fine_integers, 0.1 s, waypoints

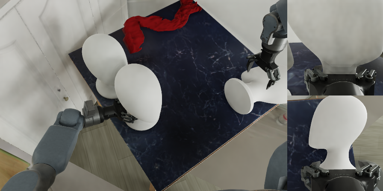R 290 -589 163, -18 0 -98, -97 14 18, 102. L 488 -174 75, -23 -95 -21, -97 23 0, 88. Camera 135 55 938, 39 -26 -88, -55 -83 0
28976,-58880,16301,19682,-22622,-1797,10239,48802,-17396,7525,11741,-14772,9421,8803

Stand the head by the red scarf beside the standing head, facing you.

28954,-58830,16275,19590,-22621,-1878,10298,49175,-17445,7614,11744,-14729,9510,4704
